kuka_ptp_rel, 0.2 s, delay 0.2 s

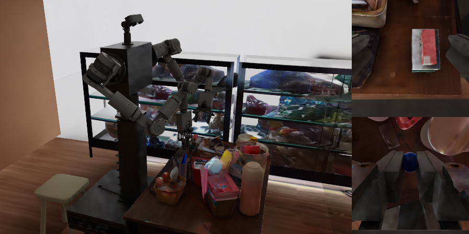R joints 143 -96 -117 -86 25 126 75, 337 -105 166, 8 -3 -100, -31 -95 1, 13. L joints 70 72 -72 -116 -55 94 33, 332 245 182, -1 -54 -84, -100 1 0, 72. Camera 849 -1678 947, -32 88 -34, 94 34 0

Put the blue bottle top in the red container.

R: PTP_REL {A1 -0.16, A2 2.44, A3 8.53, A4 8.11, A5 -6.65, A6 -4.79, A7 0.43}
R: GRIP(7.7)
L: GRIP(74.2)
